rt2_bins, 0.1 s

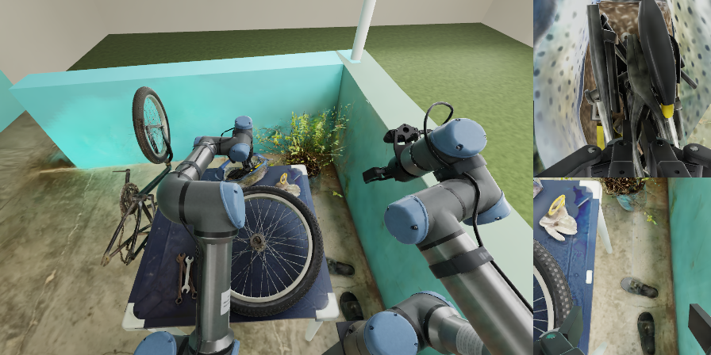R 375 -358 414, 46 1 -89, 3 -100 1, 87. L 777 72 77, 8 5 -100, 89 44 9, 11. Camera -88 15 969, 67 -4 -74, -7 -100 -2

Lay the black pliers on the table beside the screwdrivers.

0 128 128 128 128 128 128 1 126 129 132 128 128 128 255
